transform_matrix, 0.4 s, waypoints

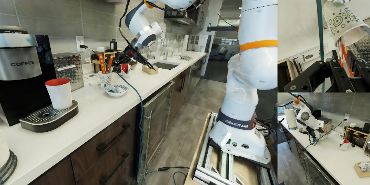R 680 -4 162, 68 27 -68, 1 93 38, 23. Camera 80 646 351, 49 -78 -40, -83 -55 5
matrix: -0.735 0.005 0.678 0.680 0.260 0.926 0.274 -0.004 -0.626 0.378 -0.682 0.162; gripper: 0.023

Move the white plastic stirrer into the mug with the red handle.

matrix: -0.732 0.002 0.681 0.679 0.257 0.927 0.274 -0.003 -0.631 0.376 -0.679 0.164; gripper: 0.022
